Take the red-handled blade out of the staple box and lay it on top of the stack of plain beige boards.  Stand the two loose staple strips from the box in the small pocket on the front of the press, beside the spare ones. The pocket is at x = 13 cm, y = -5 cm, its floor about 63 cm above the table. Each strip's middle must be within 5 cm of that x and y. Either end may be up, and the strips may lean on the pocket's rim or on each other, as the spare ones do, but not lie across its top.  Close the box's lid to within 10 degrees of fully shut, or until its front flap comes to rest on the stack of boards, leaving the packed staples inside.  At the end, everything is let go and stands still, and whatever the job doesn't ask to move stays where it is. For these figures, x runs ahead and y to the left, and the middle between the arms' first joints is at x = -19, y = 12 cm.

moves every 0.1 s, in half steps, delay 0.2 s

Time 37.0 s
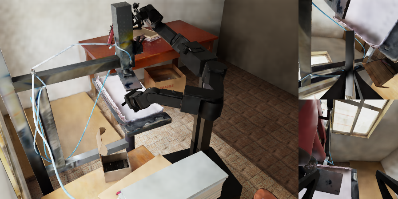C535 R459647664414539468456474586099e510662747 L469703538453553571547583470013e567667490

L519394569478524537490e504474506
L522398574479524535490e500474506
L522404580479524535490
L522408580476524536490
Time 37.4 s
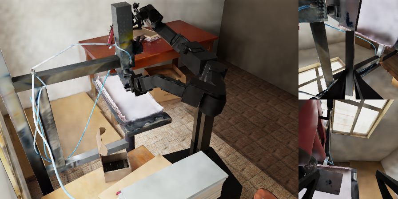C535 R459647664414539468456474586099e510662747 L473687548453552571525585454013e569663490

L523410577475522538490
L522414574475522538490
L524418575475522538490
L526420575476520536490
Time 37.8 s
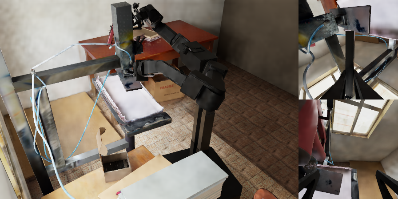C535 R459647664414539468456474586099e510662747 L477674561452553570501580440013e568658492

L526422575476520536490
L525424577475520538490
L525430577477520539490
L527432576477520539490
